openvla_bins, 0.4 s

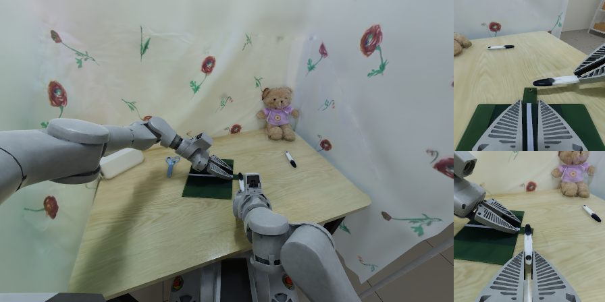R 62 149 660, -4 -2 100, 100 -4 4, 13. L 9 95 769, 79 51 35, -7 63 -77, 28. Base. Camera 578, -1 -78 -63

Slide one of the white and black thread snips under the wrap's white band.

102 141 119 128 126 126 0 131 129 127 127 129 128 0 128 128 128
